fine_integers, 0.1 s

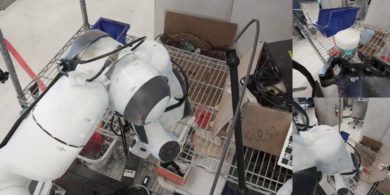R 608 60 25, 58 66 -48, 75 -66 0, 68. Camera -176 -396 1079, 61 32 -73, 45 -89 -1
60791,6014,2541,-21752,-9868,-12922,6832

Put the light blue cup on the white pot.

60334,4927,5942,-21847,-11704,-12370,7419
